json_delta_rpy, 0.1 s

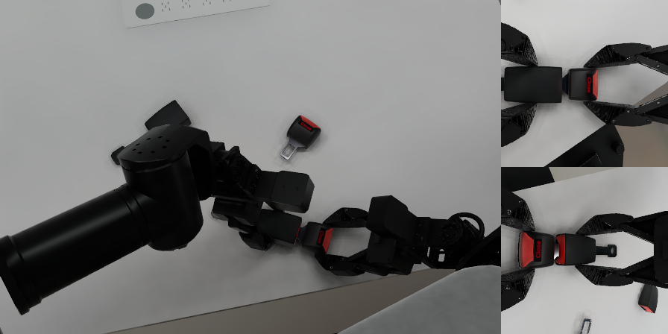R 321 -107 14, 32 61 -73, 89 -46 -1, 51. L 360 -32 17, -20 -38 -90, -88 47 -1, 49. Camera 157 50 895, 34 -6 -94, -19 -98 0

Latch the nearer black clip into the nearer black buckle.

{"right": {"position": {"x": 1.1, "y": 1.7, "z": 0.0}, "rotation": {"roll": -0.1, "pitch": 0.0, "yaw": 0.2}, "grip": 0.17}, "left": {"position": {"x": 0.5, "y": 0.5, "z": 0.0}, "grip": 0.07}}
